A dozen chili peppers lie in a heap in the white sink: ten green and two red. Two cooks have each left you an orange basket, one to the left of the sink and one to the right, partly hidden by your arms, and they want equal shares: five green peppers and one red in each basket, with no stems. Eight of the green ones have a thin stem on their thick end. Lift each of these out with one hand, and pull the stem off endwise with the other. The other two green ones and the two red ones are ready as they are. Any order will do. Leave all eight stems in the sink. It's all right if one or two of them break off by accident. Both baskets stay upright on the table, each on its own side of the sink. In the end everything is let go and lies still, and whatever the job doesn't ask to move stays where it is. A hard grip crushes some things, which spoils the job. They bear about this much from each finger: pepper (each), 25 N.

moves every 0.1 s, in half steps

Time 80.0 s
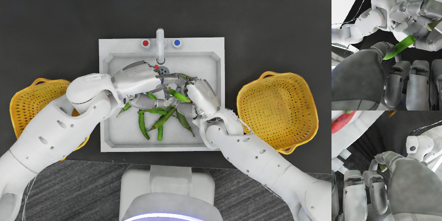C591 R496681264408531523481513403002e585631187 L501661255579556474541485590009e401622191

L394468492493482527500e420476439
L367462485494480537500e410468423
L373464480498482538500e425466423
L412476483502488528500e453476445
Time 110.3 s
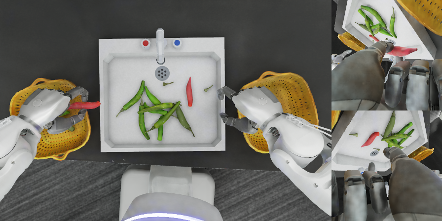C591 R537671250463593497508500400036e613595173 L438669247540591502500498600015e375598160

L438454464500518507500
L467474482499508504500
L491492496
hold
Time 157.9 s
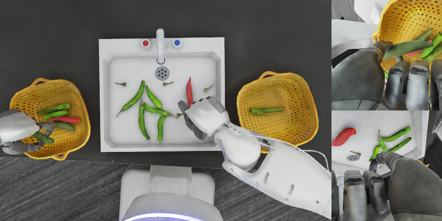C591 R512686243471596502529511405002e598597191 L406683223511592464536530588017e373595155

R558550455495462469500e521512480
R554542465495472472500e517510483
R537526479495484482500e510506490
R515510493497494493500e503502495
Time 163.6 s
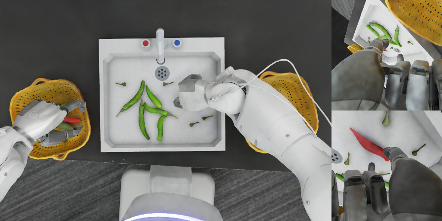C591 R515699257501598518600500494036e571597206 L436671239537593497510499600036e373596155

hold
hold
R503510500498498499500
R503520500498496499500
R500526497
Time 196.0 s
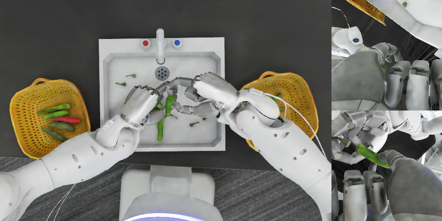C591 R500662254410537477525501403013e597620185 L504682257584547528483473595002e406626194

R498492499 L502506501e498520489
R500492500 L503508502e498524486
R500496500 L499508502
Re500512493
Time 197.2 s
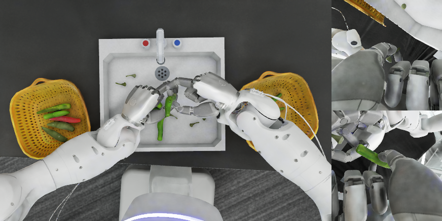C591 R500661254410537477525501403013e598621183 L505683257584547528484473595002e406629192

R516506499499502494500e509498491
R557526496498506479500e532496469
R615550490496512461500e555490438
R668566483495520441500e572476414
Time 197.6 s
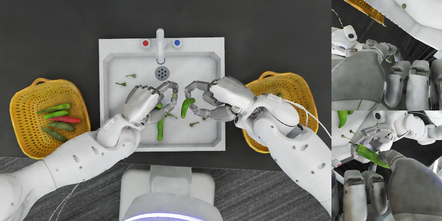C591 R517669252420556482518494402013e605619175 L505683257584547528484473595002e406629192

R711566477498524423500e575458399
R742552471501526411500e569440394
R750524467502524406500e554426401
R730494468504522410500e538424417
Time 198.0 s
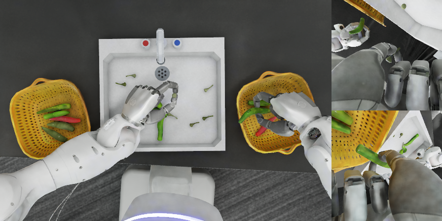C591 R569677246470595493495491401013e618607155 L505683257584547528484473595002e406629192

R682474473507516427500e524432438
R607476482504508456500e512456465
R541488494501504484500e504484488
R507498497
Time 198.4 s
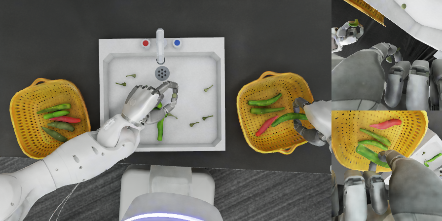C591 R588673243497600497487496401013e621599147 L505683257584547528484473595002e406628192

hold
hold
hold
R500512500 L502510501499504516500
R500524500 L505520503497506532500
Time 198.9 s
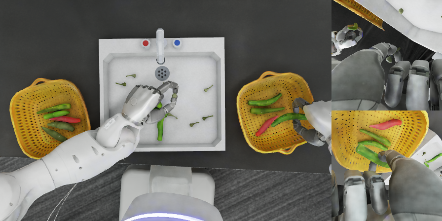C591 R589674243497600497487497401013e621599147 L504685257580555526488473596002e406626194

R500518500 L504508505499504519500
R500516500 L504510505499504519500
R502524501 L505520503495506531500
R500516500 L505508503499506519500e504490508
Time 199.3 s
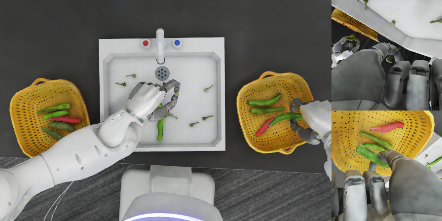C591 R589679243497600497487497401013e621601148 L505688258570568522496473596002e408621197

R498516499 L503510502499506519500e507492507
R500524500 L502522504495506531500
R498516499 L505510503499504519500
R498516499 L505512503499504519500
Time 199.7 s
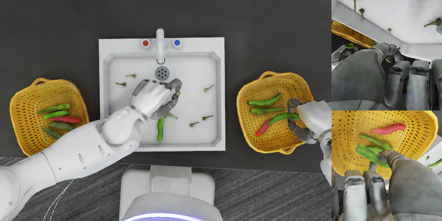C591 R589682243497600497487497401013e620603149 L505691258558579518504475597002e410618200

R500524500 L504520505497506529500
R498518499 L505508503499504519500
R498516499 L505510503498504520500
R500524500 L505522503495508531500
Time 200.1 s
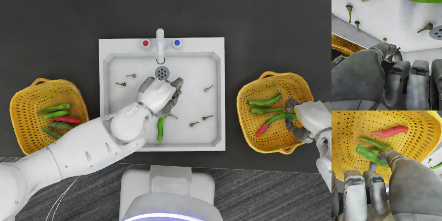C591 R589686243497600497486497401013e620605150 L506694259542590514512479597002e415614203

R498516499 L506510502499506519500
R497516500 L506512502499504519500
R499524502 L504520505495506531500
R498518499 L506510502496504519500
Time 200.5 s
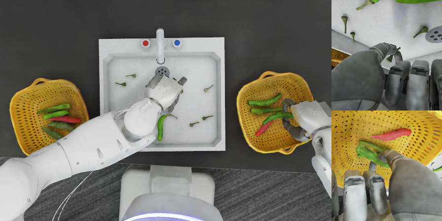C591 R589691243497600497487497401013e619607151 L506697260526596511519484597002e422611206

R498516499 L506510502499504519500
R500524500 L504520505498508530500e553478518
R498518499 L508510503499506519500e540480513
R498516499 L508510503498504520500
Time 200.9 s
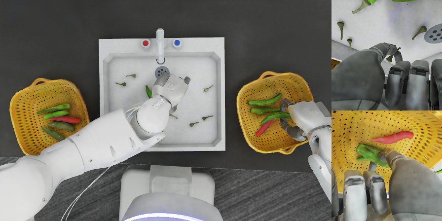C591 R589694243497600497487497401013e619609151 L507700261510599509525489596002e429608208

R500524500 L504522505495506531500
R498518499 L507512500497506518500
R498516499 L507512500497506518500
R500524500 L504520505497506532500
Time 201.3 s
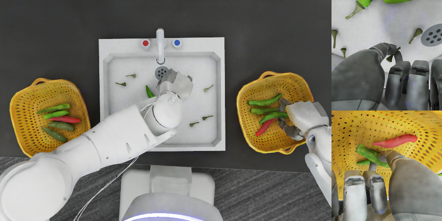C591 R589699243497600497486497401013e618611152 L507704262491599506530497595002e438608210

R498516499 L508512499498504520500
R498504499500498500524 L507502497499502504536
R500500500500500500524 L500500500500500500536
R500500500500500500511 L500500500500500500517
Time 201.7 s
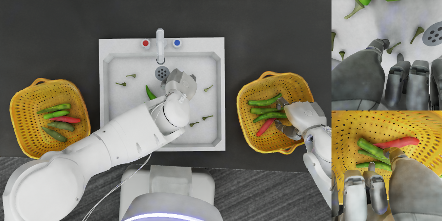C591 R589700243497600497487497401035e618612152 L508705262486599506531499595034e442608210

hold
hold
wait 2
R489472502500498503500 L490472498499498494500
R478446504501496506500 L477444494497496491500
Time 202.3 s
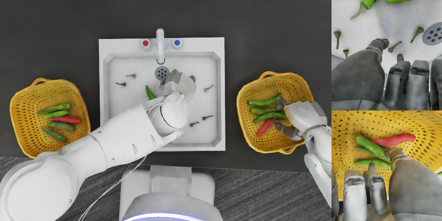C591 R587696244495600497488497401036e618611152 L506701261488599505531499595035e437605210

R455438505502494511500 L451438493497492483500
R434442507501490516500 L433442485496490475500
R425446509502490518500 L421446484495488472500
R423450509502490518500 L421448484494488474500e401458463
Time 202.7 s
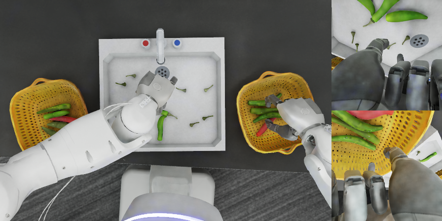C591 R573684245484599498495497400036e618609152 L493689257506600501524498597035e417597205

R423450509502490518500 L421448484494488474500e407462455
R423450509503490519500 L422448482497488473500
R423452509502490518500 L422450482496486475500
R421450508502490518500 L419450483494488474500
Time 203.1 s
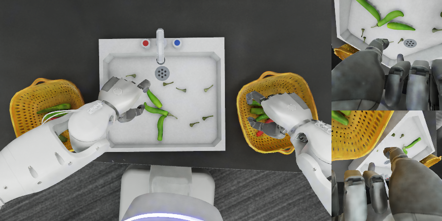C591 R556673247470595498503499400036e617611155 L477678253526597498515498599035e398592193

R429454507503490517500 L430456485496490475500
R439462506502492514500 L438462488496490478500
R468480504500496507500 L466478493498494489500
R492494501 L490494498
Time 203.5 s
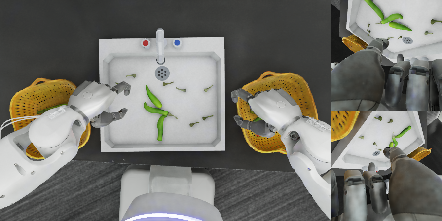C591 R546667248463593497508500400036e616614158 L467672250537593498510499600035e387592183

hold
hold
hold
R492504501502496501500e497504505
R463516504505486503500e489514519
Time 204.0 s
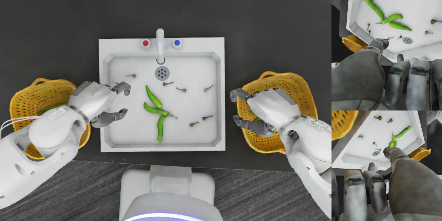C591 R544668249463593497511501401036e614615160 L467672250537593498510499600035e387592183

R426532502508474503500e475526539
R393542496512460501500e463534557
R369548484517446500500e450532572
R354554469519434497500e437526583
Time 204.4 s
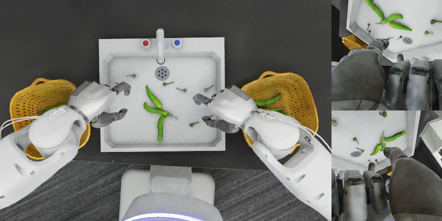C591 R519678246465593494544511411036e606620173 L467672250537593498510499600035e387592183

R355560452520424489500e426516592
R372560442523418482500e420502590
R402562441523418477500e417490584
R435560447521424473500e421482572
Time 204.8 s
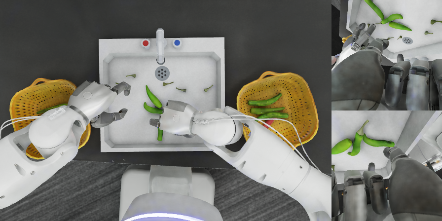C591 R495692234484598493588511454036e590621191 L467672250537593498510499600035e387592183

R465552459519434472500e430478558
R484538474516448477500e447480541
R495522489510468485500e467488523
R498508496505488493500e487494508
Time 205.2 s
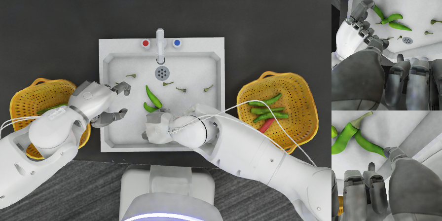C591 R491699229499600500599501484036e580617198 L467672250537593498510499600035e387592183

hold
hold
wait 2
R502512501500500500495
R502522501500498500495
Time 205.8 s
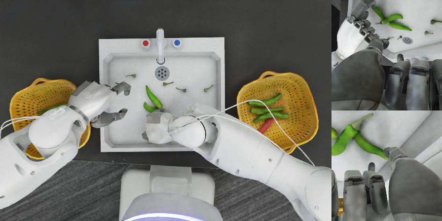C591 R491701229500600501599500485034e579617199 L467672250537593498510499600035e387592183

R500524497
R500526497500496500500e480482515
R500520497e479472520
R498508503
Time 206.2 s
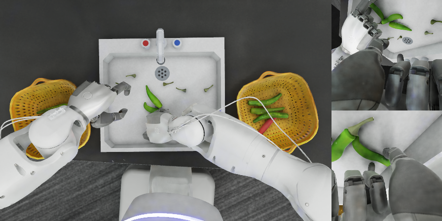C591 R491705229500600501599500487033e575615201 L467672250537593498510499600035e387592183

R500508500499500502480
R498508499499500502480
R498504499498500499495e488480511
Re489478512
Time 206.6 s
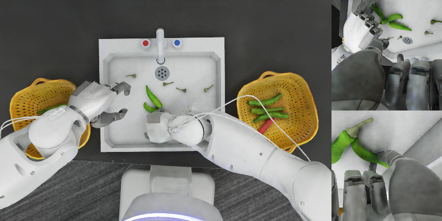C591 R491707229500600500599500487011e575614202 L467672250537593498510499600035e387592183

R506478502500502500500
R512458501499504502500
R542442513497516505500
R571436518495528507500e574442478
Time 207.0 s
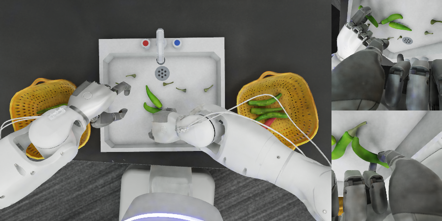C591 R497697230498600498598502479011e582608200 L467672250537593498510499600035e387592183

R587438522495532507500e579440467
R587438522494530505500
R590442521493532507500
R591442520494532508500
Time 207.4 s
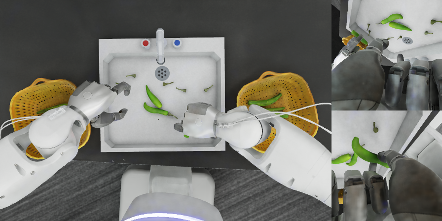C591 R517684235492600495590505456011e598598190 L467672250537593498510499600035e387592183

R591444520493532507500
R591442520493530507500
R582446518495528507500
R572452516497526505500
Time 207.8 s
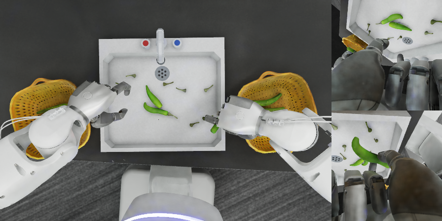C591 R535672239486599493578507437011e609593178 L467672250537593498510499600035e387592183

R539476507496512502500
R509494501
hold
hold
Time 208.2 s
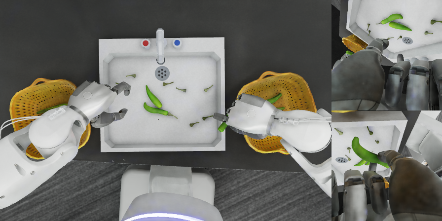C591 R538671240485599493576507435011e612593175 L467672250537593498510499600035e387592183

hold
R520514514500512500500e505508493
R576552545501542496500e510524482
R648594564500570490500e516538470
R700616552498582482500e519542459
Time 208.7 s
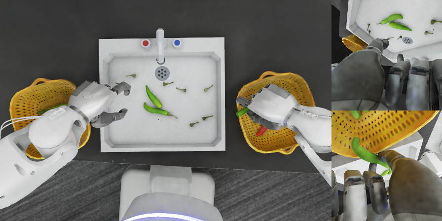C591 R561684250489599498547503412011e614598171 L467672250537593498510499600035e387592183

R706608522497576476500e516534460
R646572497495550482500e509520472
R556528493497518493500e502508490
R510504500
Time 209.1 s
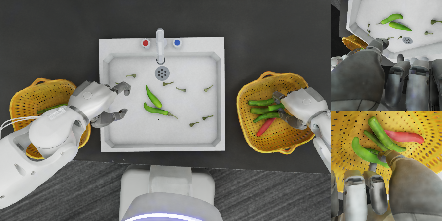C591 R586697250498600498519498402011e615602166 L467672250537593498510499600035e387592183

hold
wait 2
R499512502
R499524502
R500518500
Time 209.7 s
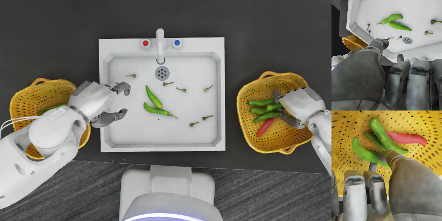C591 R586699251498600498519498402011e615603167 L467672250537593498510499600035e387592183

R501504498500500500526
R500500500500500500526
R500500500500500500512
hold
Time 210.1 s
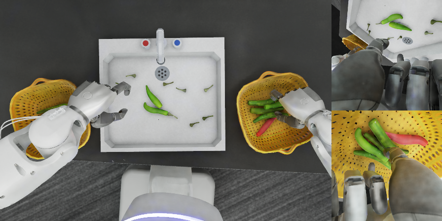C591 R586700251498600498519498402035e615603167 L467672250537593498510499600036e387592183

hold
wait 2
R488472499499502504500
R474442499500504507500
R451434500500506514500
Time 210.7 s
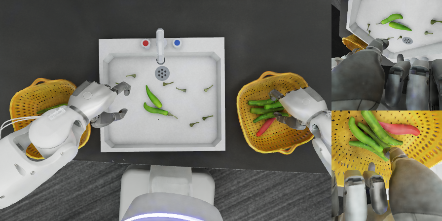C591 R581692250494600498517499401036e616601165 L467672250537593498510499600036e387592183

R431440498500506522500
R422444499498506523500
R421446498497508522500
R418448499497508522500
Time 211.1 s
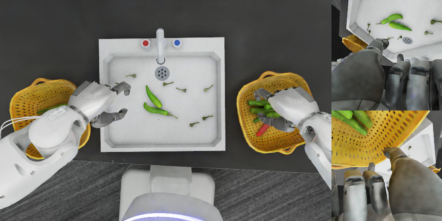C591 R564680250476597497512500401036e617599163 L467672250537593498510499600036e387592183

R419448497500506522500
R428454498499504519500
R437460500497506518500
R466478500499504509500
